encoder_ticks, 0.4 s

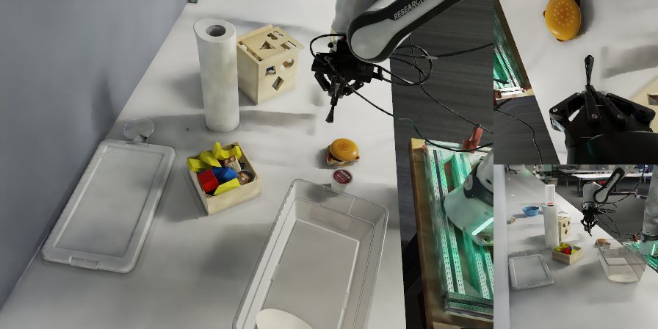R joints -29 -6 1 -149 0 142 71, 377 -203 55, -2 1 -100, 99 -13 -2, 6. Camera 458 595 725, 12 -61 -78, -98 -20 1
1717,1977,2058,351,2050,3668,2851,6

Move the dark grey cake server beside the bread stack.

1759,1923,2008,288,2035,3691,2347,0
